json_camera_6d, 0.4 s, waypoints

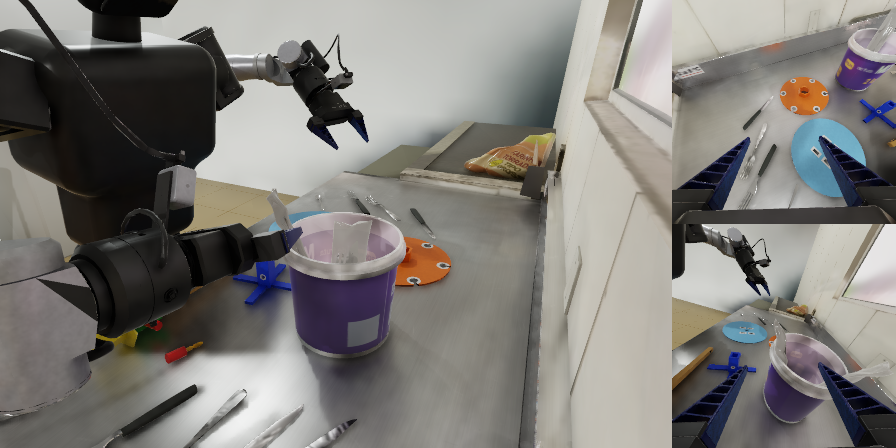R -95 15 541, 48 -27 84, 84 -13 -52, 103. L 40 -208 999, 54 78 -31, -75 29 -59, 103. Camera 424, 0 -91 -41
{"right": {"position": [-0.095, 0.015, 0.541], "rotation": [-0.248, -0.955, -0.162, 0.842, -0.130, -0.524], "gripper": 0.103}, "left": {"position": [0.040, -0.208, 0.999], "rotation": [0.373, -0.549, -0.748, -0.754, 0.290, -0.590], "gripper": 0.103}}

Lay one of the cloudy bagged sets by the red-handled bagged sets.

{"right": {"position": [-0.093, 0.013, 0.546], "rotation": [-0.250, -0.954, -0.163, 0.843, -0.132, -0.522], "gripper": 0.064}, "left": {"position": [0.040, -0.208, 0.999], "rotation": [0.373, -0.549, -0.748, -0.754, 0.290, -0.590], "gripper": 0.103}}
